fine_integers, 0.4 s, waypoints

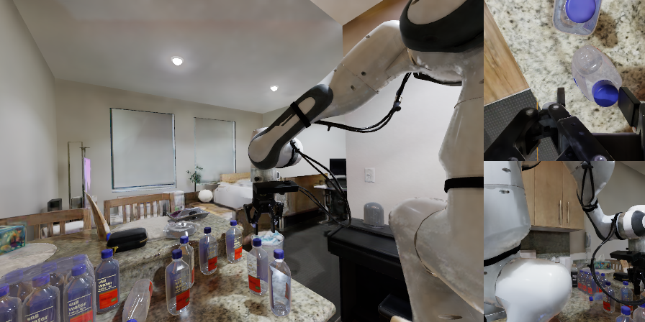R 439 -108 212, 0 -1 -100, 50 87 0, 56. Camera 26 404 455, 71 -71 0, -71 -71 -3
43897,-10801,21216,8045,30301,-102,5606

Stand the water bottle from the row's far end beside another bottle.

61118,-15873,22506,7798,30437,80,5549
